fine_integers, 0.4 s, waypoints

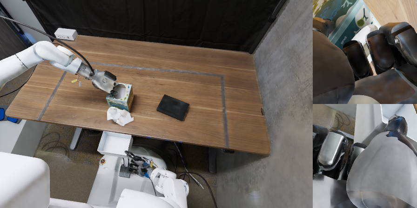R 221 -27 -39, 26 97 0, 0 0 100, 71, tips -28 -129 243, -28 -216 242, -3 -143 149, 20 -139 146, 38 -146 136. L 506 106 117, 31 1 -95, 1 -100 -1, 13, tips -17 149 236, -19 171 236, -4 148 150, 15 150 144, 34 154 132. Camera 31 -214 876, 50 8 -87, 16 -99 0
22148,-2724,-3909,2696,20831,20750,7055,-2751,-12927,24262,-2784,-21601,24169,-300,-14310,14894,2025,-13949,14606,3782,-14556,13641,50561,10557,11747,-30946,-154,-4921,1291,-1729,14947,23619,-1890,17050,23629,-438,14831,14958,1494,14986,14393,3362,15382,13231

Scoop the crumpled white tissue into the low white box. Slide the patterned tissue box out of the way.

22148,-2742,-3927,2705,20814,20751,2639,-2752,-12923,24261,-2776,-21570,24175,-300,-14309,14894,2025,-13949,14606,3782,-14556,13641,48420,10671,11714,-30944,-88,-4902,0,-1727,14944,23621,-1888,17042,23625,-437,14829,14960,1494,14986,14393,3362,15382,13231
